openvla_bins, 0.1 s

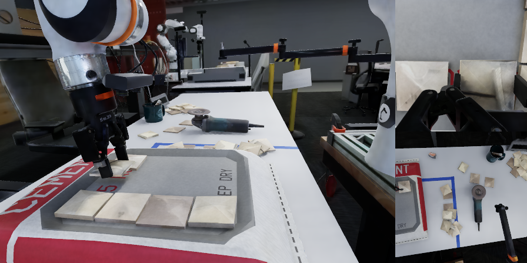R -167 73 464, 21 95 24, -13 27 -95, 67. Camera 310, -6 -95 -31

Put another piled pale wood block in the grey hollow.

128 129 129 128 128 128 139
